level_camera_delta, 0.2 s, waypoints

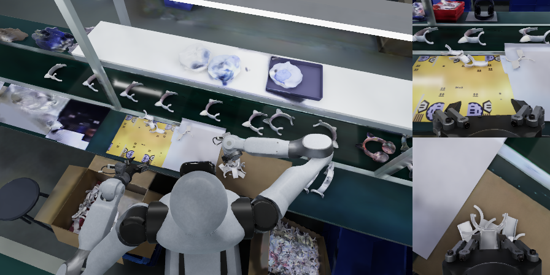R 140 1197 572, 8 98 20, 95 -13 30, 29. L -355 1152 562, 20 58 79, 97 -2 -23, 90. Camera 1271, 0 85 52, 100 0 0

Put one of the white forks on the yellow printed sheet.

R499476502501500500488
